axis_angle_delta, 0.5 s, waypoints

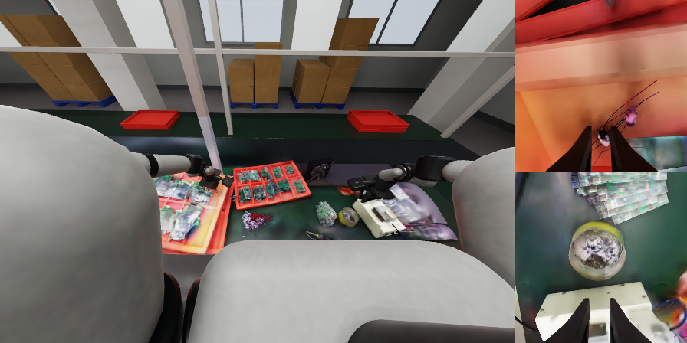R 389 -373 173, 0 10 -100, 100 2 0, 14. L 520 273 85, 14 0 -99, -95 29 -13, 13. Base. Camera 63 61 669, 70 -1 -72, 0 -100 1

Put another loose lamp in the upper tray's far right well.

right position: 0.0 0.0 0.0; rotation: -0.74 -0.12 -0.67 0.1; gripper: 1.4
left position: -0.7 -1.5 3.8; rotation: 0.08 -0.06 -1.00 7.2; gripper: 2.1
base: 0.0 0.0 0.0
